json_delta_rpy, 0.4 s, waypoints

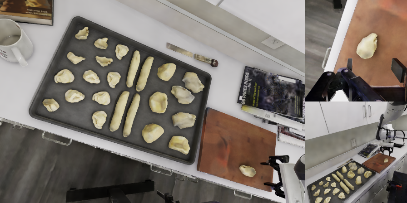R 294 -435 116, 0 0 -100, 100 0 0, 67. Camera 449 200 724, 19 -32 -93, -7 -95 32

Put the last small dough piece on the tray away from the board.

{"arm": {"position": {"x": 0.2, "y": 4.1, "z": -16.9}, "rotation": {"roll": 0.1, "pitch": 0.0, "yaw": -20.1}, "grip": 0.66}}
